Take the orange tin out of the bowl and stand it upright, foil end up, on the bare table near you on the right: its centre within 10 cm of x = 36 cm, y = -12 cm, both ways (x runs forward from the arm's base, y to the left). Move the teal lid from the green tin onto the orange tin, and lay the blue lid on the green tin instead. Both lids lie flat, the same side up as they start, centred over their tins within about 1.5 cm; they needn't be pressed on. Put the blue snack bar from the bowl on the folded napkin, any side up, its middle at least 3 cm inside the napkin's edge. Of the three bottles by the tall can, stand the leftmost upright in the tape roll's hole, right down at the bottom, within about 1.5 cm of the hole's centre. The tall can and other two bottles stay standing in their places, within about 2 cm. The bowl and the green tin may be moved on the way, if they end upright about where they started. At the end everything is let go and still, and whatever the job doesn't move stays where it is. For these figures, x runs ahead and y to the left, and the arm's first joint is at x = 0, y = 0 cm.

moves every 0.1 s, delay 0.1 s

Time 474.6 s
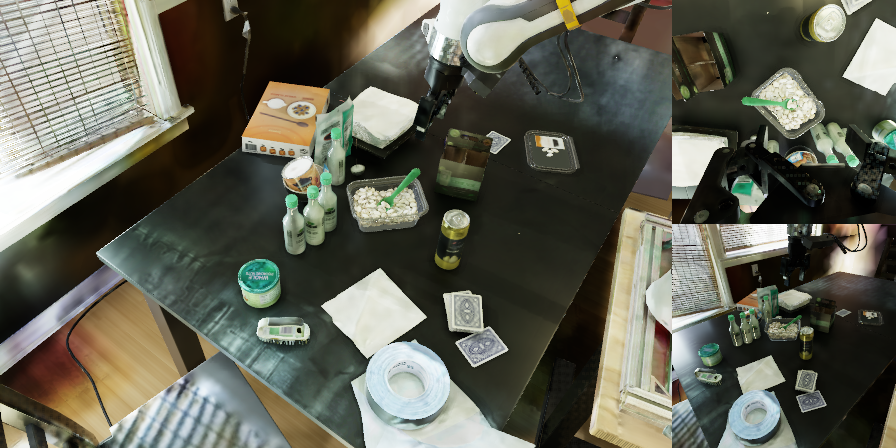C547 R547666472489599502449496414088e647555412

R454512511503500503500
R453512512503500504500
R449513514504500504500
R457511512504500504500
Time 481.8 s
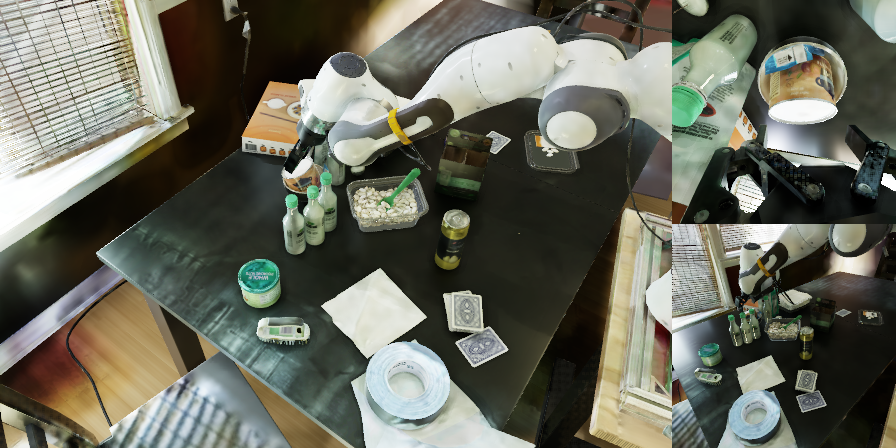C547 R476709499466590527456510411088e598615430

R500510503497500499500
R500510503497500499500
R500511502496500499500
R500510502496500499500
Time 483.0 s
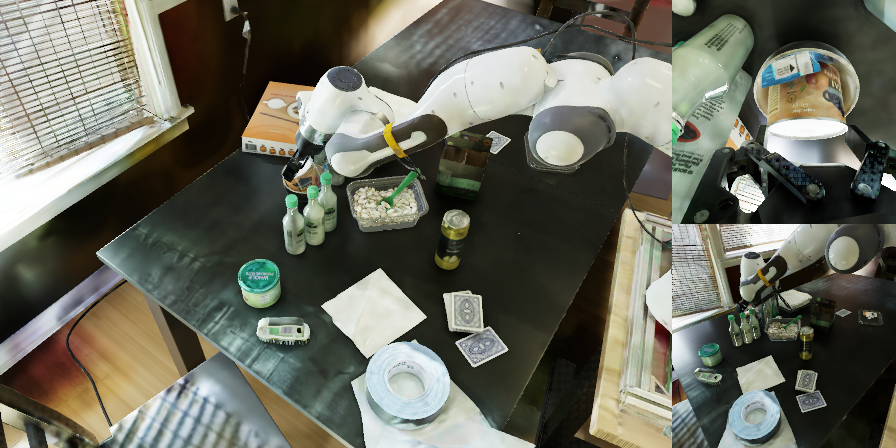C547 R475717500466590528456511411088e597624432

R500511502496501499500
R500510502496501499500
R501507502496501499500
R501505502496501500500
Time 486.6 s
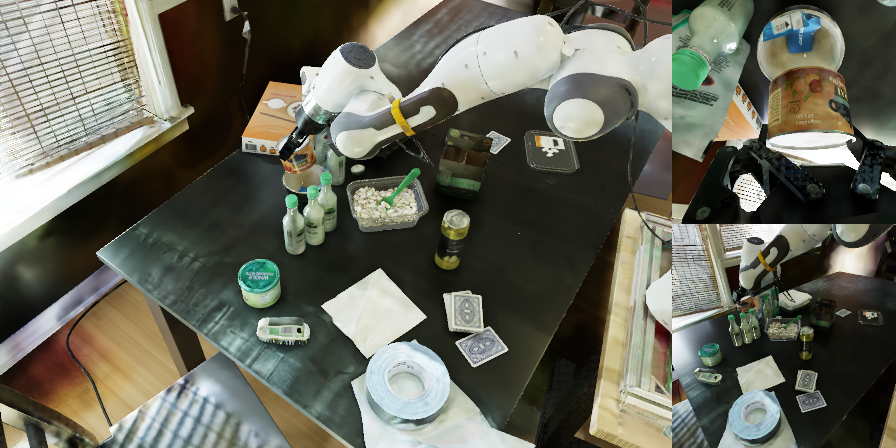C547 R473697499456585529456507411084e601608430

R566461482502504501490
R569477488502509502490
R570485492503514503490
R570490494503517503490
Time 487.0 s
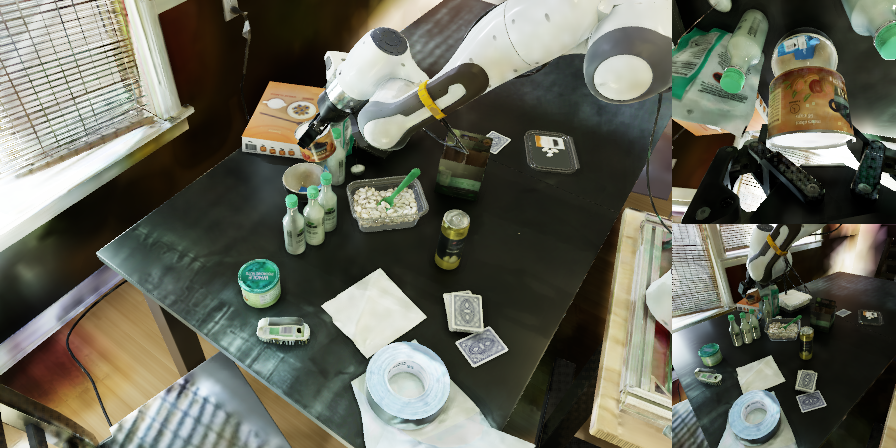C547 R487688497455583532452508413084e607589425

R553491493502513503490
R549492493502513503490
R549493496502514504490
R554495499503516505490
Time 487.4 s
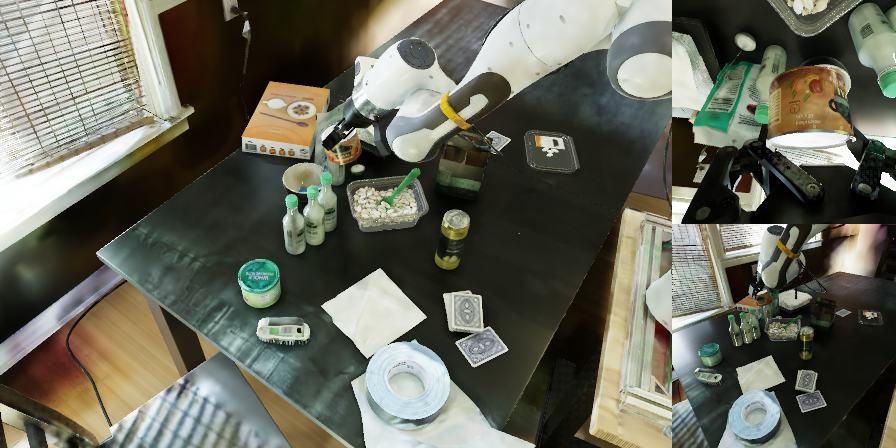C547 R501689497460582540440510420084e609582417

R544495498502513504490
R545495494502513505490
R546494492502514505490
R551493491502516506490
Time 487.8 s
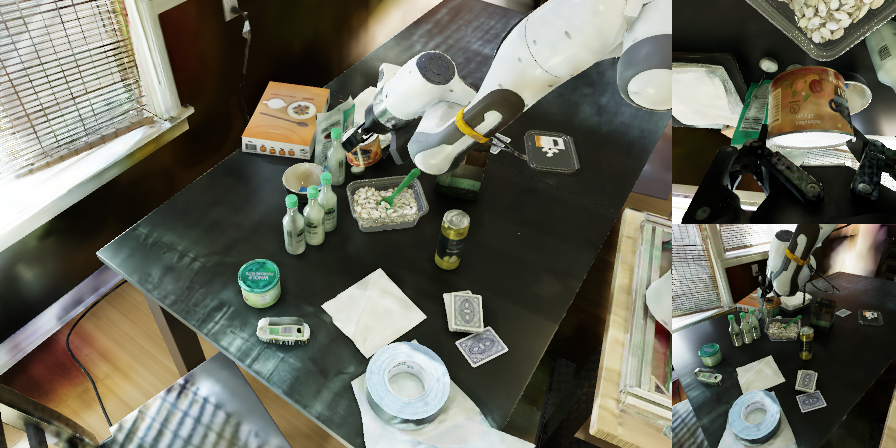C547 R514691497465581548430511429084e609579409

R542492491501513506490
R542493489501513506490
R544493488502513506490
R549493488502515506490
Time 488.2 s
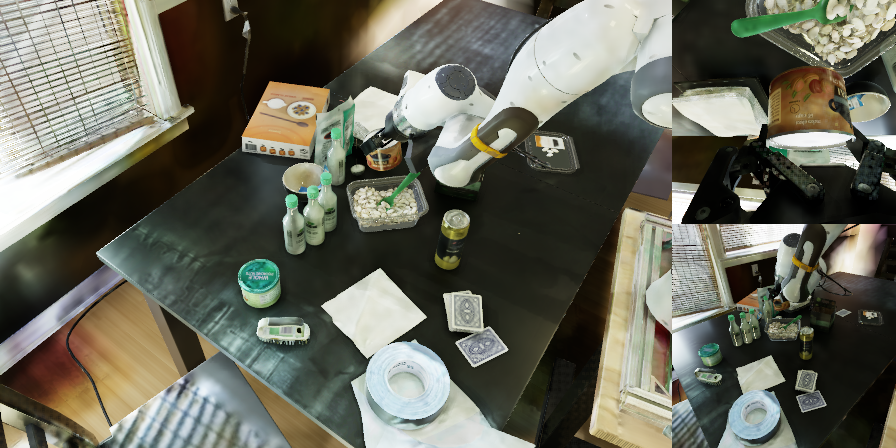C547 R527692496470579554421511440084e610578399

R539493489502512505490
R538496488503513506490
R539498488503514506490
R544500487504516506490
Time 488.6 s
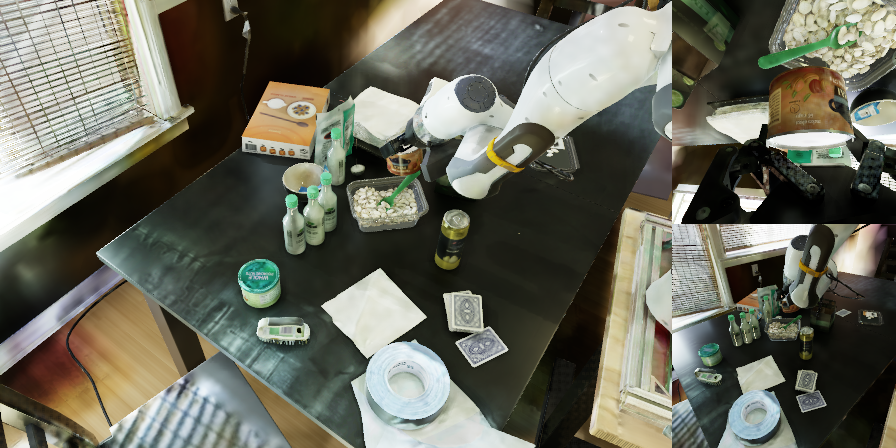C547 R539693492476578557414510451084e611577389

R535499490505513505490
R534503489505513505490
R534506489506514506490
R538509488506516506490
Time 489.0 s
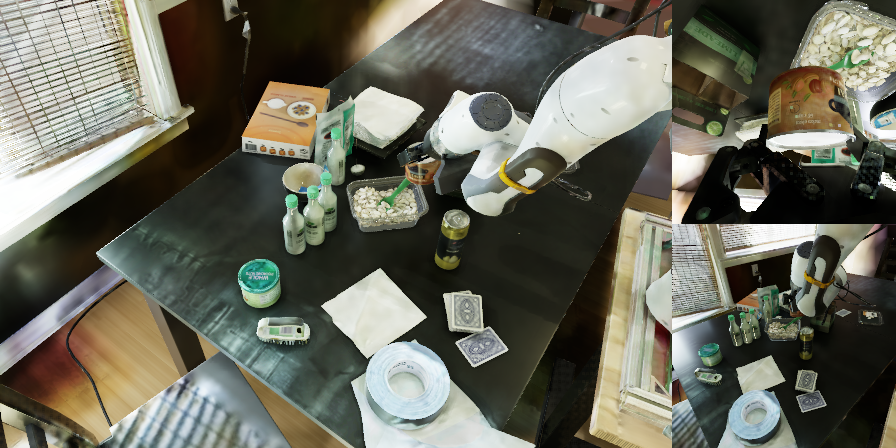C547 R550696487483577561407508463084e612579378

R530505492506513505490
R528508491507512505490
R528512490507513505490
R531516487506515505490
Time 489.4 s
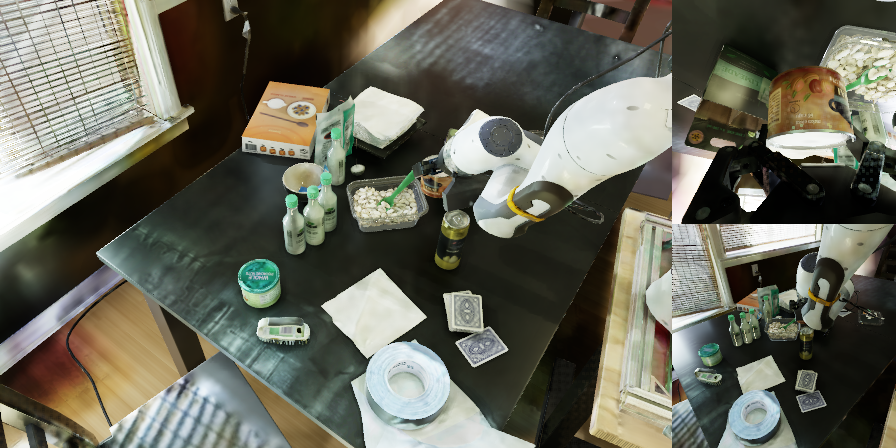C547 R560701482489575565403507476084e611584369

R525514489505512504490
R525518487505513503490
R525521486505514504490
R528525484505516504490
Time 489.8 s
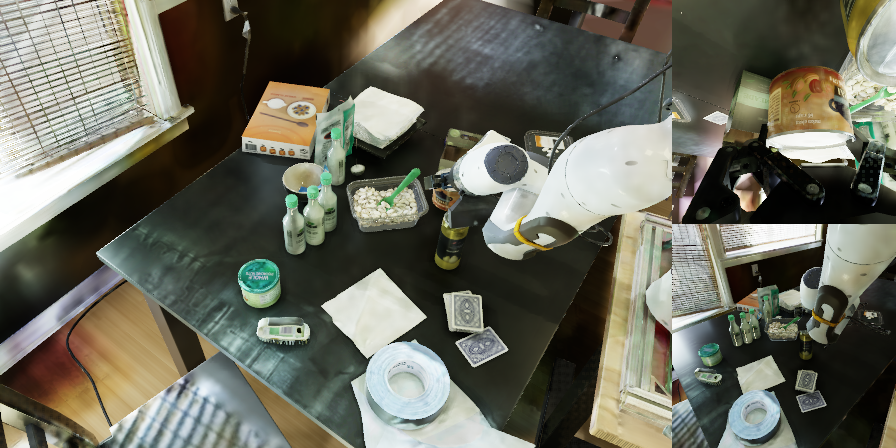C547 R568707478496573568401505489084e611591360

R522519487505513503490
R521519489506513503490
R520519491505513503490
R518519492505512504490
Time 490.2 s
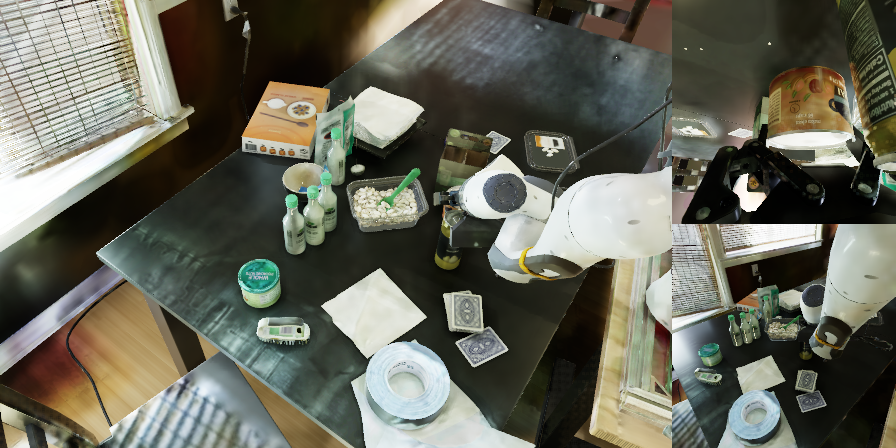C547 R575715472504572569400503502084e612600351

R513513495504509503490
R508512498504507503490
R500500500500500500490
R500500500500500500490
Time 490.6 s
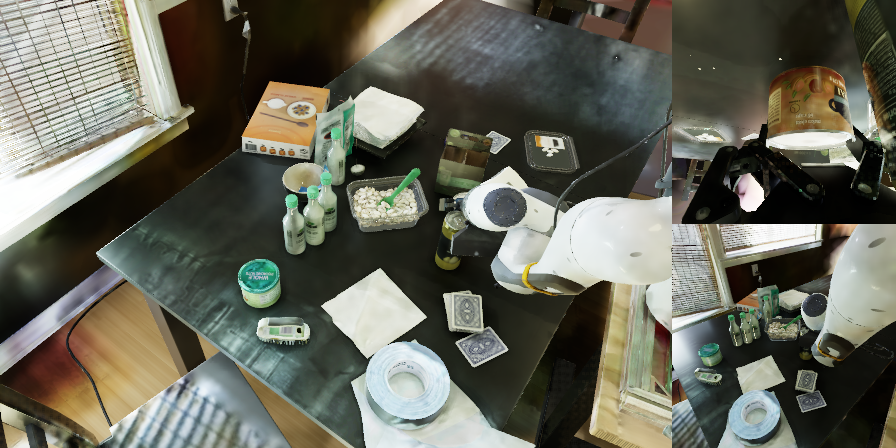C547 R578718471507570571400501509084e613604347

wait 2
R506495501
R514489502
R522484504
R528478505
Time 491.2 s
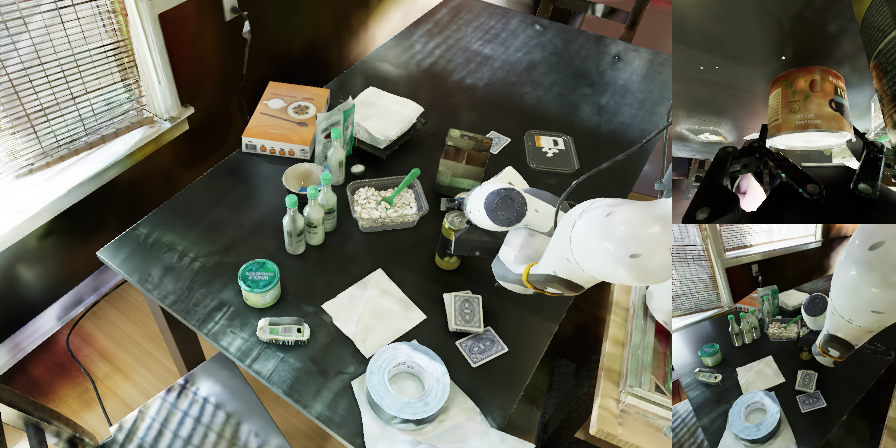C547 R581718472508570571400503509084e613604347

R532479504
R535482502
R537494501499501503490
R538505500499502503490
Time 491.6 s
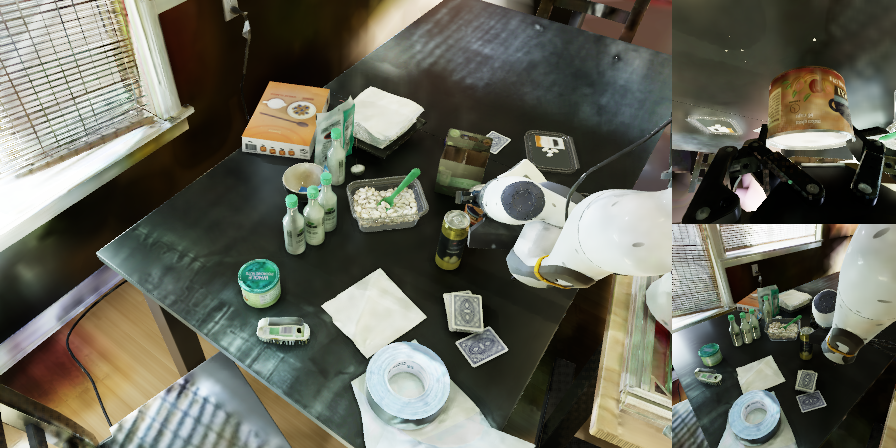C547 R589715474509569572400504509084e613602348

R528507500499502503490
R522512501500502504490
R517512502500502505490
R514512502500502505490
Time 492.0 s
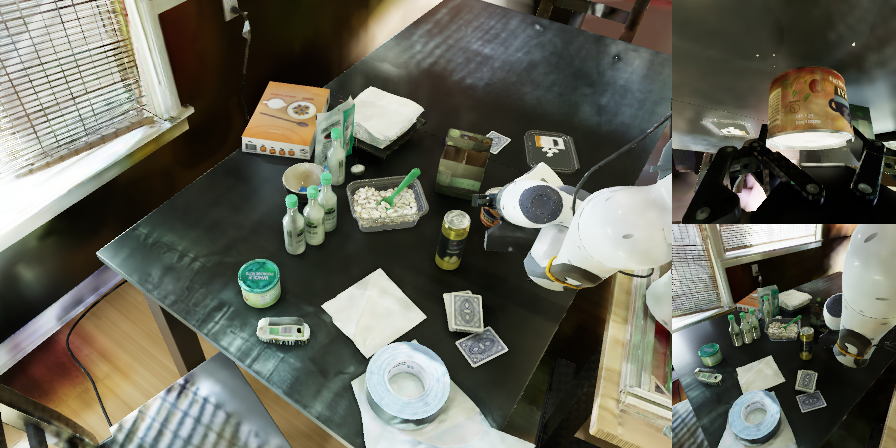C547 R598718474511569572401505510084e611601351

R512512503501502505490
R508510503501502504490
R505508503501501504490
R502504504502501504490
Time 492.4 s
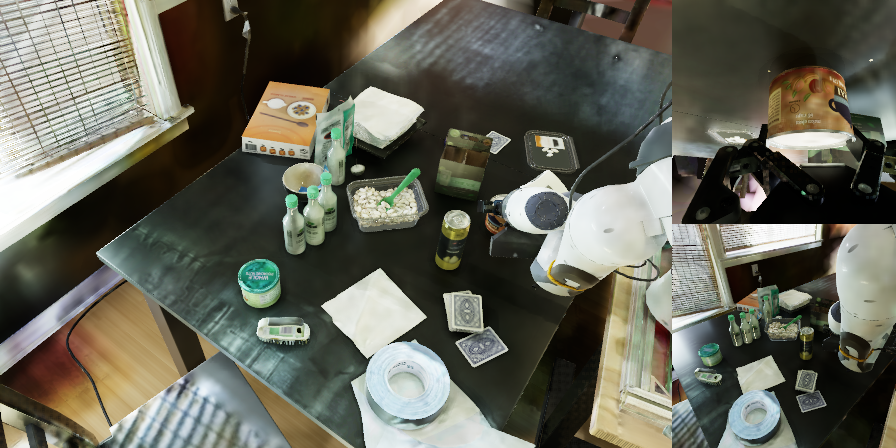C547 R602723474511570571401504512084e608602355

R500504505502501504490
R499504506502501504490
R498506506502501504490
R498506506503501504490
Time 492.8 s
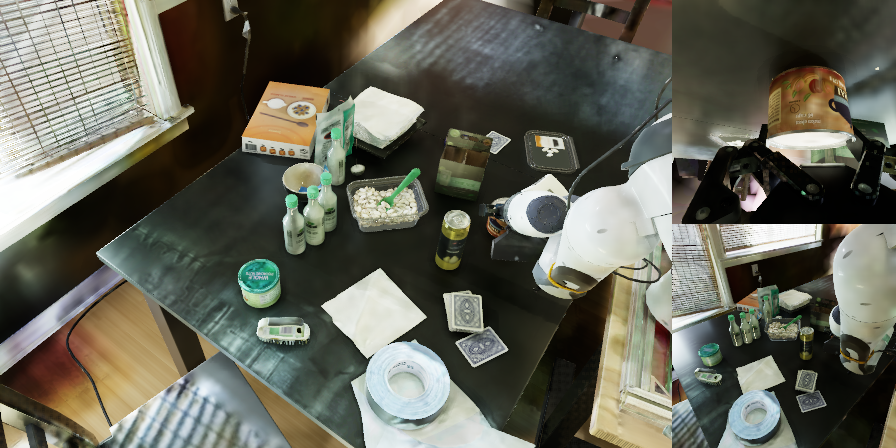C547 R603726473511570570401504512084e606603357

R497506506503500504490
R497503506503500503490
R497500507503500503490
R497500506502501503490
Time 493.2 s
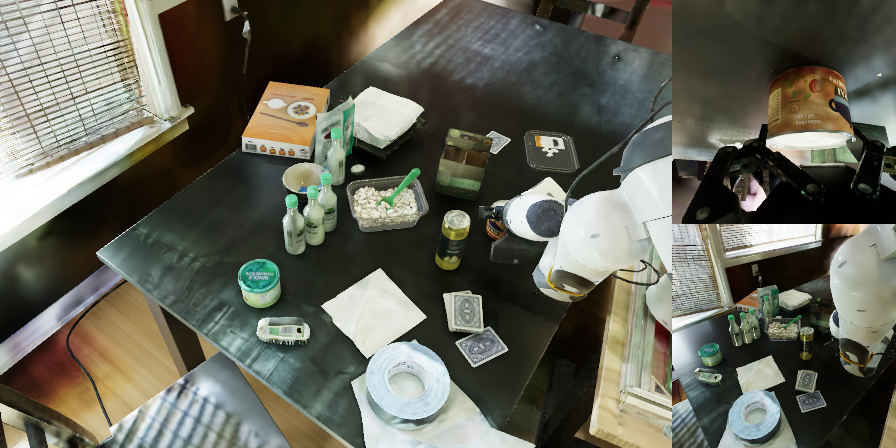C547 R603727474511570571401503512084e605605357

R497500505502501503490
R498500505502501503490
R498500505501501503490
R498500504501500503514
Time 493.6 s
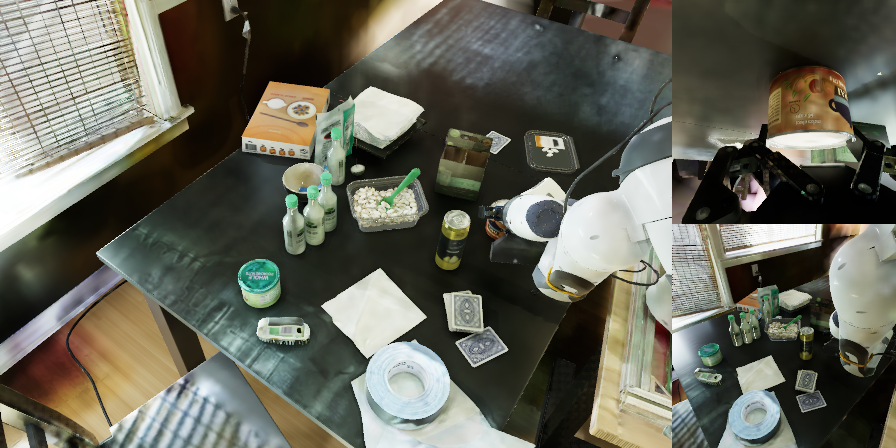C547 R603727474511569571401503512084e605606357

R498500504
R499500503
R499500502
hold
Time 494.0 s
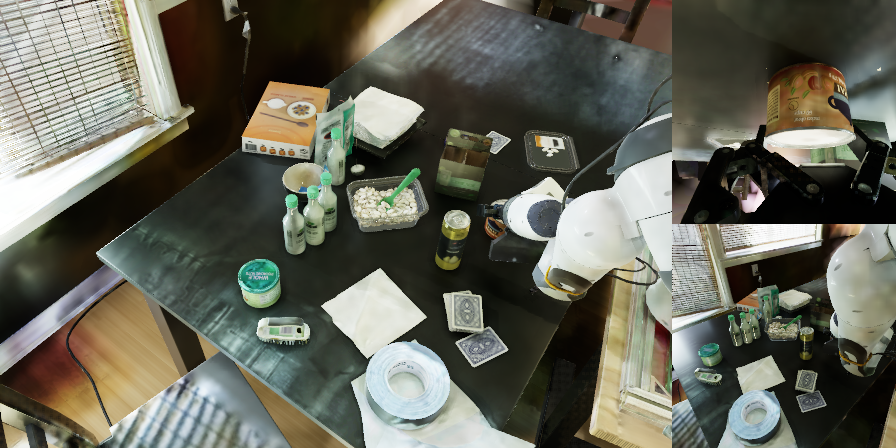C547 R603727475509569572401501512088e604606359

hold
R500500498
hold
hold
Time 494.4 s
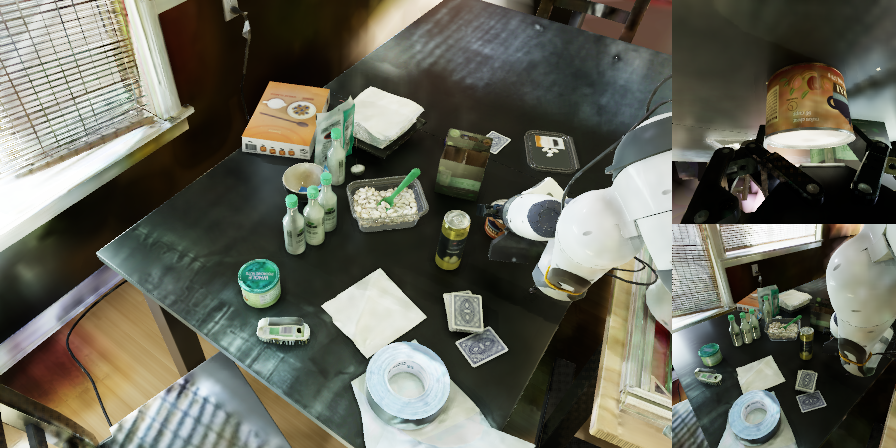C547 R602728475509569572401500512088e604606358

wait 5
R500495494
R499490489
R498484484
R499478481
R500468479497502500500
R502460478493502501500
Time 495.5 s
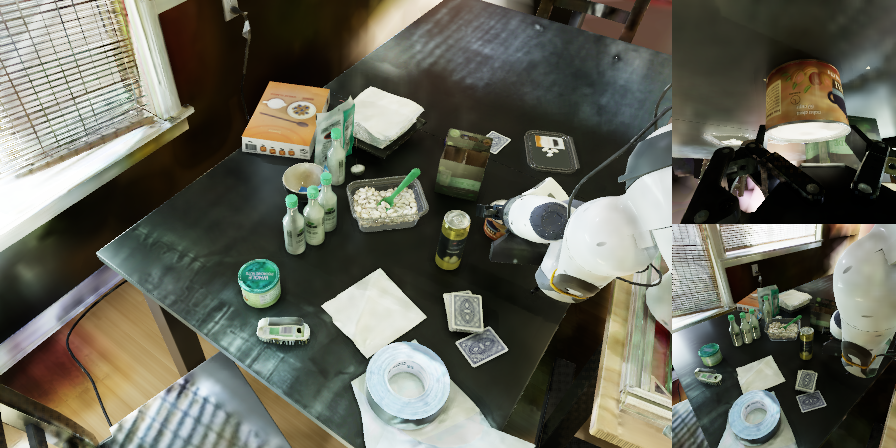C547 R601724473507568573400500510088e608605354

R492450480487502502500
R485445482482502502500
R475458487479502501493
R469476490479501501493
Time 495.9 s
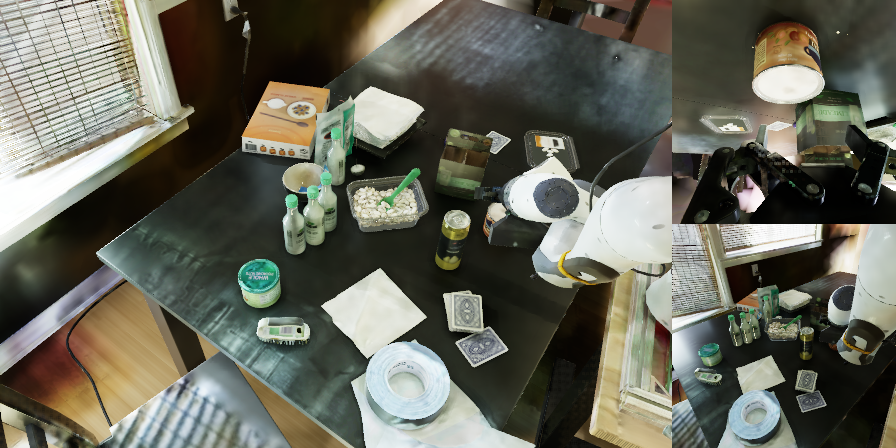C547 R596709472506570571401498510087e617593350

R464490495480500501495
R471497498485500500500
R466498503487499500495e496482527
R462498506487499500495
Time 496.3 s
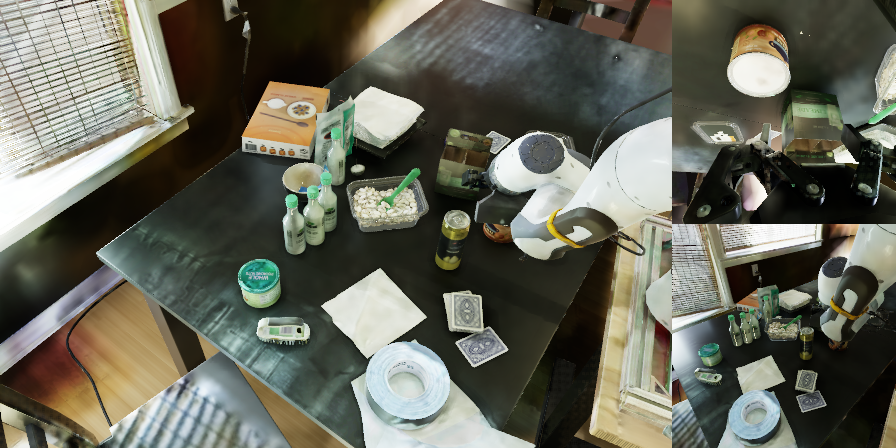C547 R586703471505579561401497511081e622581356

R455497508486499501495
R463497507488499501500
R461496508488499501495
R459496507487499501495
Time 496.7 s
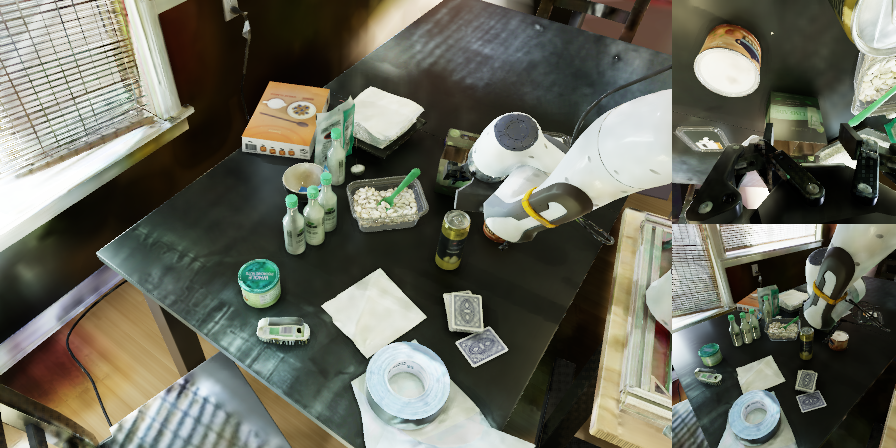C547 R575702475503584554401497511075e618580363

R453497507486498501500
R461498504488498501500
R459498505488498501500
R458499505488498501500
